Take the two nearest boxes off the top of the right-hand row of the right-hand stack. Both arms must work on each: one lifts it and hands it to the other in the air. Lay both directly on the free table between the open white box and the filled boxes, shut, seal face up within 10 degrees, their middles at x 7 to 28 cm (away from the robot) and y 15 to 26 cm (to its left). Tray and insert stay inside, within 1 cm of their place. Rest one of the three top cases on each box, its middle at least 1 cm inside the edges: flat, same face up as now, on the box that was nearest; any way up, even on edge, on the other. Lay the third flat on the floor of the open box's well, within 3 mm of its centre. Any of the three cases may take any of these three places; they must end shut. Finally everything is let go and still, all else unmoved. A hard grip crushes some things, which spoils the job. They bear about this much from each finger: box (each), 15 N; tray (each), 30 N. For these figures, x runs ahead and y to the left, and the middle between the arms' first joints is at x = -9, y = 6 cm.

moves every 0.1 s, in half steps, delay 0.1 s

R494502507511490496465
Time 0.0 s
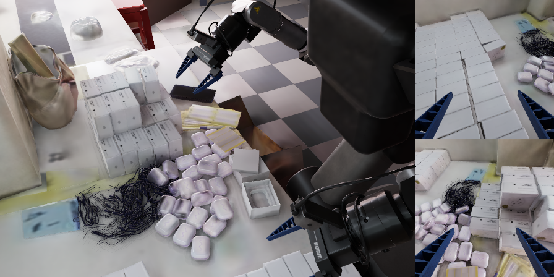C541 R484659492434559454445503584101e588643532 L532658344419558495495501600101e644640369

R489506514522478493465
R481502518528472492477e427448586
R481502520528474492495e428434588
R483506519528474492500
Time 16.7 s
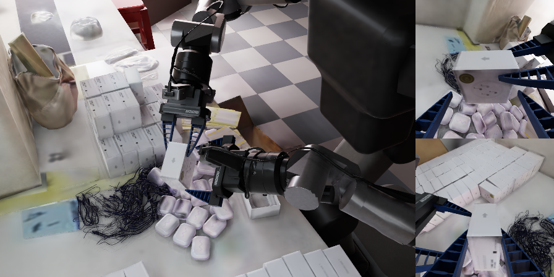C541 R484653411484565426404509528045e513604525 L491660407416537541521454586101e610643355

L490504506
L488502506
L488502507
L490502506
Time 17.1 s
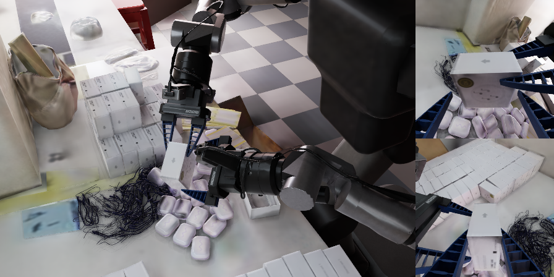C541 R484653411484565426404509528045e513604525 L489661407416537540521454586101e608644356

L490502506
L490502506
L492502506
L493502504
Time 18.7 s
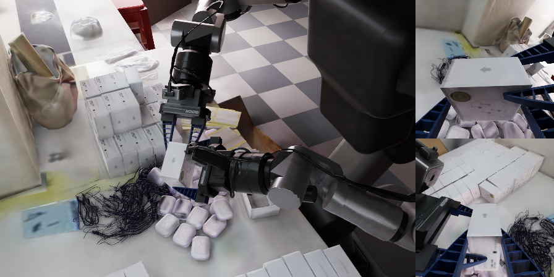C541 R484653411484565426404509528045e513604525 L484663410416536541522454586091e603645358

L502500500500500500492
L500500500500500500492
L500502498500500500492
L500500498500500500495
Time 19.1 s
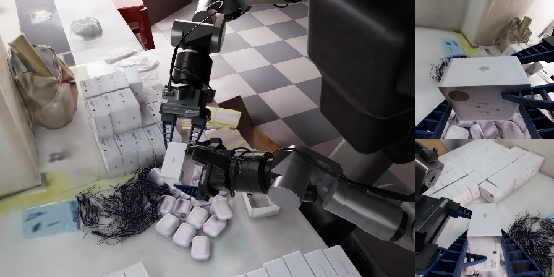C541 R484653411484565426404509528045e513604525 L484663410416536541522454586087e604645358

L500500498500500500495
L500500498500500500506
hold
hold
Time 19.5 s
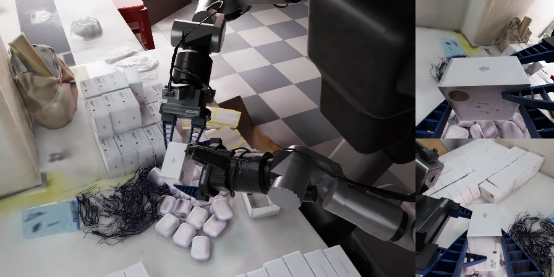C541 R484653411484565426404509528045e513604525 L484663410416536541522454586087e604645358

hold
R498502500500500500521
R498502500500500500521
R500500500500500500514
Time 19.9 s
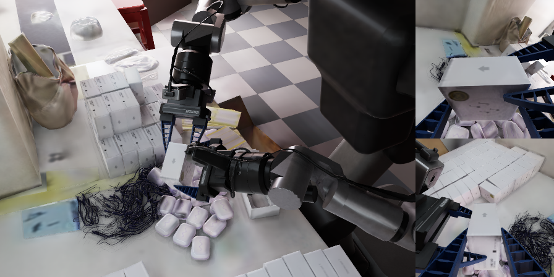C541 R484653411484565426404509528058e513604525 L484663410416536541522454586087e604645358

hold
hold
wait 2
R503482521
R507464541
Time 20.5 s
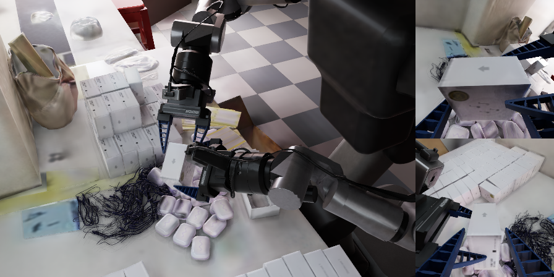C541 R485652412485565426404509528065e513602528 L484663410416536541522454586087e604645358

R506456553
R508458553
R505476532
R500490510
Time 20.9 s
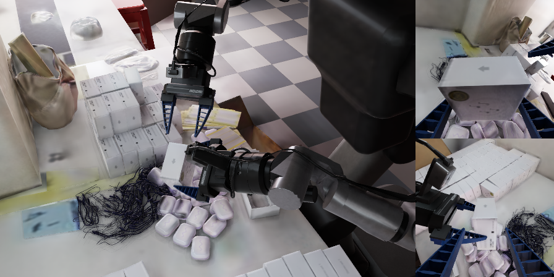C541 R486644421484565426404509528065e516596534 L484663410416536541522454586087e604645358

hold
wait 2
L505508497498498500500e507504506
L518524484494496501500e528508511
L539548466488492499500e559510518
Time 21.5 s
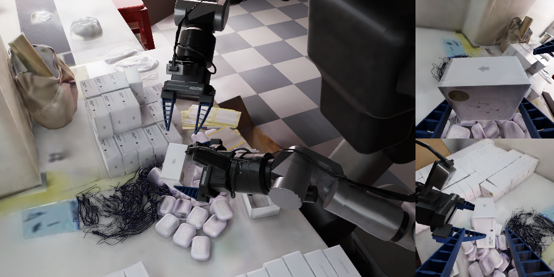C541 R486644421485565426404509528065e516596535 L485664409416536540522455587087e606645359

L561570449482486498500e584510526
L582582439476484498500e604506537
L597586434472486496500e617498544
L610584433469486491500e618486550
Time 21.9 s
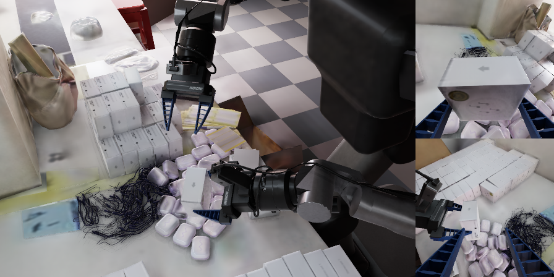C541 R486644421485565426404509528065e516596535 L497677398413541526514470594087e622647365

L615574437467486490500e613476551
L613562446469488491500e603468551
L603550454472492489500e586466547
L584536466478494489500e565468538
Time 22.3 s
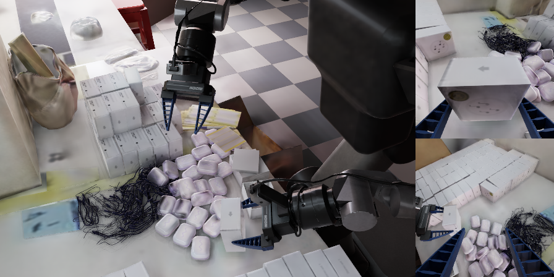C541 R486644421485565426404509528065e516596535 L519691386414550509506492600087e642642374

L552520479487496493500e538480523
L520506492e516490510
L505500497
hold
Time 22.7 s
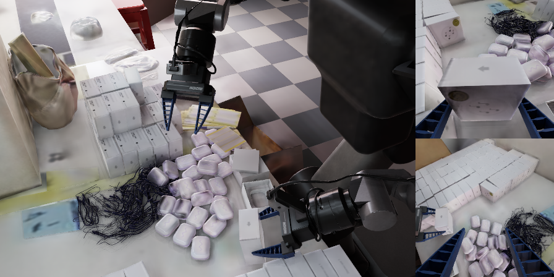C541 R486644421485565426404509528065e516596535 L528695383416554503504500600087e650639378

hold
hold
hold
hold
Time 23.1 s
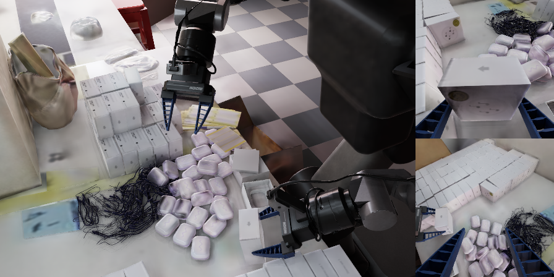C541 R486644421485565426404509528065e516596535 L528694383416554503503500600087e650639378

R497504505501500502500e500500500
R484514515507500506500e500498500
R468528530516498510500e499496498
R452538546524496514500e495492495
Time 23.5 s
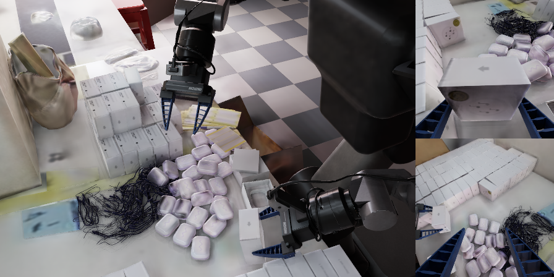C541 R484646423483568428404505527065e516595535 L528694383416554503503500600087e650639378

R441544560529494517500e495490495
R433550577535492516500e495488495
R429552592541490516500e493488494
R428548606545490517500e493486494
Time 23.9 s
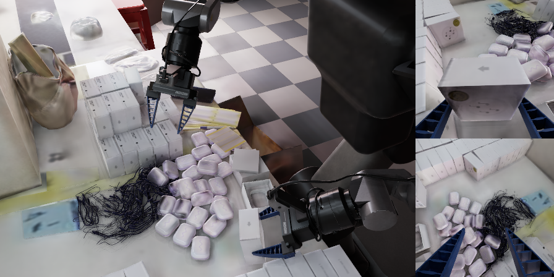C541 R472656437478580444403488520065e515593534 L528694383416554503503500600087e650639378

R432544618546486515500e495484495
R436538627549484509500e495484495
R442532636550484505500e494484492
R450520634547482501500e494482492
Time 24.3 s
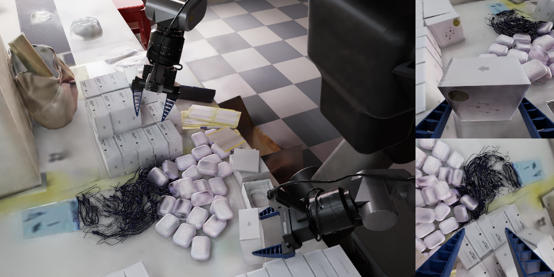C541 R459665462476593472403475502065e514590533 L528694383416554503503500600087e650639378

R462512637546482496500e495482495
R469502632543484493500e495484495
R479496625537484490500e497484495
R488490614534486487500e497484495
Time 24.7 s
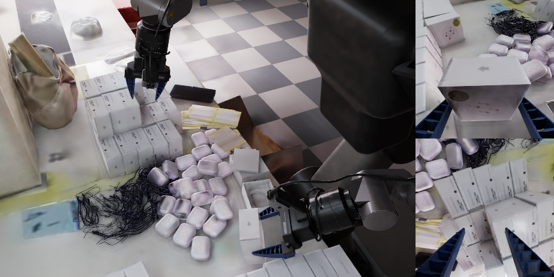C541 R453667489481598499404481480065e513587532 L528694383416554503503500600087e650639378

R495486601528488486500e497486495
R499484584522490487500e499488498
R502486570519494490500e499490498
R503488550512496493500e500494500
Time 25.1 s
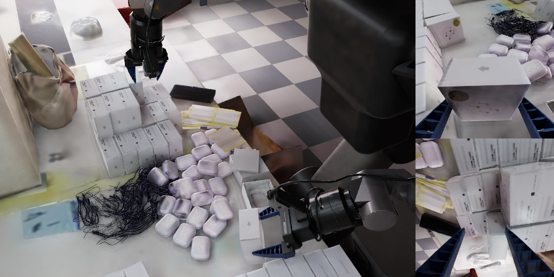C541 R452665508490598517405496469065e513585531 L528694383416554503503500600087e650639378

R501492529507496496500e500496500
R499496512e499498498
hold
hold
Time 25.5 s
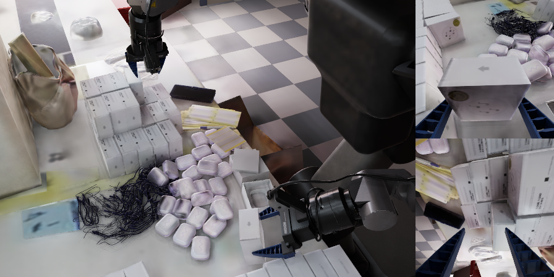C541 R453663513492597521406500467065e513584531 L528694383416554503503500600087e650639378

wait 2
R498512501 L496508501500498498500
R498524501 L491516502501496494500
R498534501 L489520504501494494500
R500526502 L489510504e487518546
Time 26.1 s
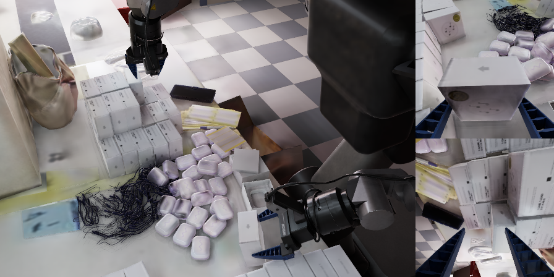C541 R452666514492597521406500467065e513585531 L527697383417556501501500600087e649640381

R502524500e494490490 L493514503500494492500e483522556
R500528500e494490488 L494520499501490486500
R497518503 L496520499503494488500
R498520500 L492512498501496488500
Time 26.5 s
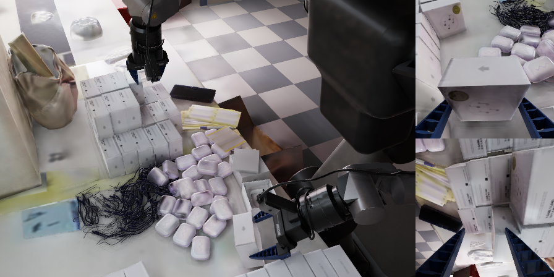C541 R452671514492597521406500467065e512585530 L526700383421561498497500600087e645644389

R501526496 L488508499502496484500e464522522
R502524499 L485500501500496490500e471518518
R506512510 L482498500502496482500
R506504518e503484507 L479500501503496470500
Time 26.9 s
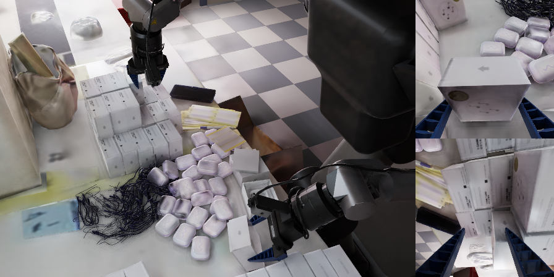C541 R452674514492597521406500467065e512586530 L525702382428570496494500600088e638648391

R509502523e506480510 L473498500504494466500
R507498522 L473498500504494466500e394526451
R510498521 L473500500504494466500e390514435
R509500523 L474500498502498466500
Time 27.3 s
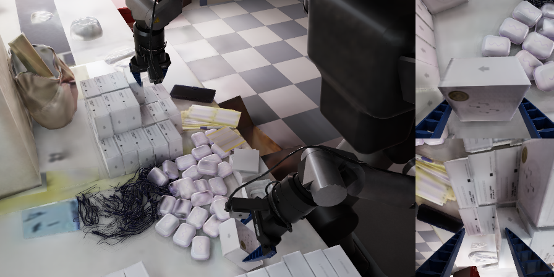C541 R454675518492597521406500467065e513583532 L521702382448585495488499599087e620652384

R511502523 L472500498504496466500
R511504521 L472502496504496466500
R511504521 L481506475497498460500e349378337
R511504523 L480504473496498462500e369402426
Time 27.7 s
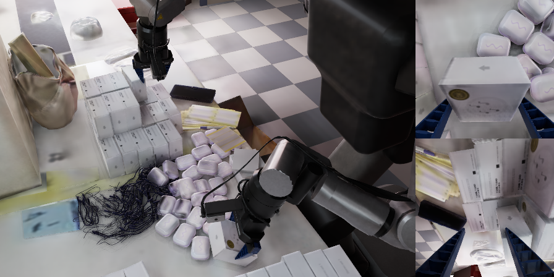C541 R455674523492597521406500467065e515582535 L517703383470595499483496599087e595643359

R510496511 L488502489502500466500
R507490497 L499504496504500466500
R504480493500502500495 L508504500502500474500
R501472494500502500495e500478498 L512502501500500484500
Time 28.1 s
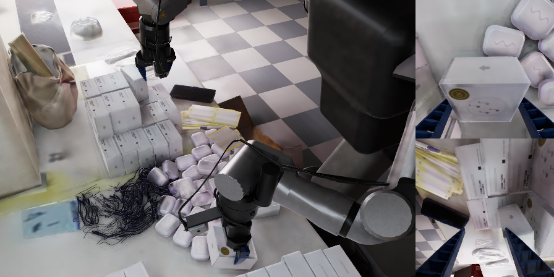C541 R457673525493597522406500467065e516581537 L516704382495600501482499598088e576629351

R499470494498500500492e500474498 L518502504501500486500
R497468495500500500495 L520504503502500484500
R499470498 L518504502501502486500
R493484496500496500500 L520504503501502486500
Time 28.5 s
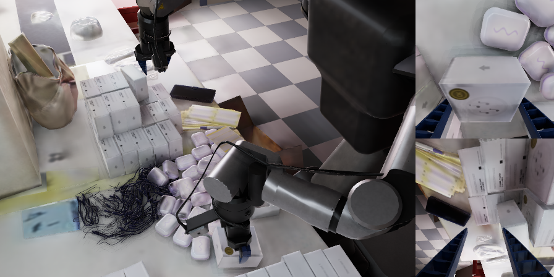C541 R457667524493597522405501468057e517577536 L520705383507600502482499598088e570625351

R486494497498494501500 L526506504502500484500e480476499
R482500496498494501500 L528506504502500484500e480476499
R481500495498494500500 L526506502502500484500
R487502495 L518504502501500488500
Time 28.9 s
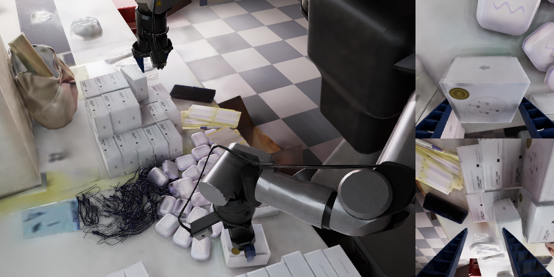C541 R454666524492597521407500464057e516577536 L525706385517598504482499598088e567622351

R489502495500496500500 L519504506503500488500
R489502495500494500500 L524504510503502486500e481480502
R484500496500494500500e493492486 L529506509502502484500e479476503
R482500496500494500500e493492486 L524504502499500485500
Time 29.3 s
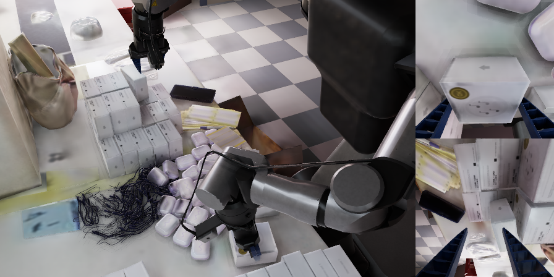C541 R452666524492597521408501461057e515577534 L530708387527596506482498598088e565621352

R482498498500494502500 L522504503501500488500
R486500497500494502500 L526502510502502492500
R488502497 L528500511e499478485
R486502497500496500500 L533500508e501472478
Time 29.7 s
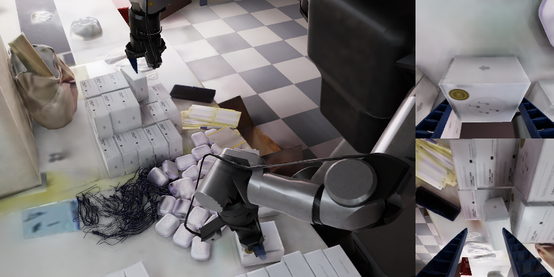C541 R449666524490597521410500457057e514577532 L536708389533594508482498598088e563619353

R486502497498494500500 L529498499
R488502497 L528500504
R489502495500496500500 L527500506
R493502496 L520502503e494472488
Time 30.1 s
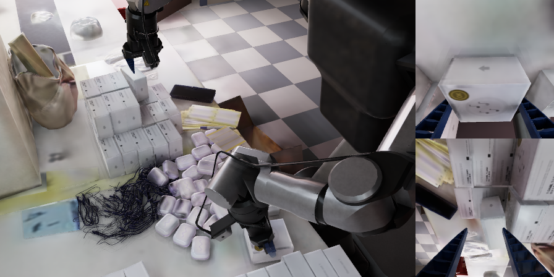C541 R447666524490597520411500454057e513578531 L541708390533594507482499598087e564616350

R493502496500496500500 L516502500e488466489
R490500498 L515498497
R489502495498496500500 L520498503
R491502496 L518498502
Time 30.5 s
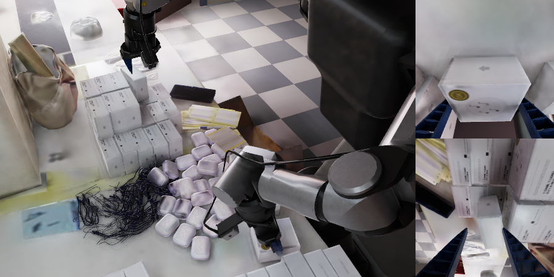C541 R445666523489597520412500452057e512578529 L545708391533594507482499598087e563612348

R492502498500496500500 L518500502e497480493
R493502496 L516502502e493476494
R493502496 L511498498
R494502499500498500500 L511498498
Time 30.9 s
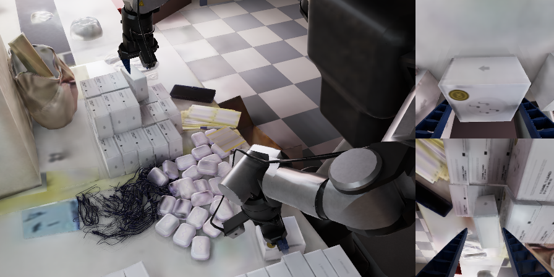C541 R443666523489597520414500450057e511579528 L549708392533594507482499598087e563610347

R494502499 L510498500
R497502497 L506500499
R499502496e499492496 L506500499
R501502496e500490498 L508500500e494484499
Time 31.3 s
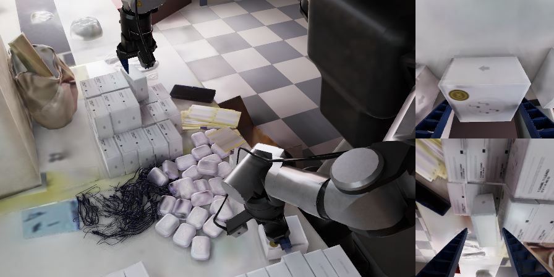C541 R442666523489597520414501449057e511579527 L550708392533594507482499598087e563609346

L510502500e494482499
L509498498
L508498500
L506500499
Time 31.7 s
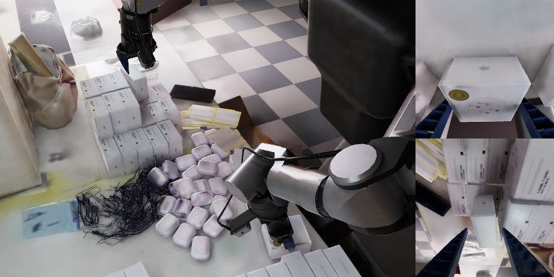C541 R442666523489597520414500449057e511578526 L552708393533594507482499598087e563607346

L506500499
L506500499
L505504497
L503508497
